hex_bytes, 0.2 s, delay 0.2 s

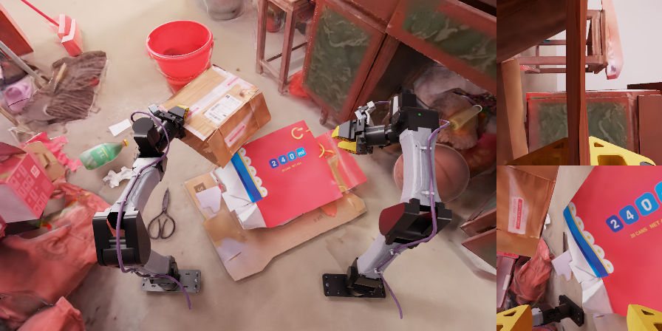R 267 628 480, -79 54 30, 57 82 1, 51. L -222 617 605, 46 -1 89, 1 -100 -2, 3. Camera 966, -2 85 53, 100 2 0

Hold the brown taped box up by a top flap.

8587AC8AE9437C38687586FE81B8A781463F7F7FFF
